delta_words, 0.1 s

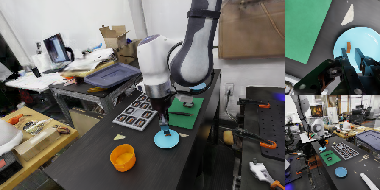R 6 408 448, 1 100 0, -10 1 -99, 20. Camera 450, -10 47 88, 98 22 0

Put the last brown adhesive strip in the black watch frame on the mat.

R left 6 down 18 near 1 tipaway 0 open 1
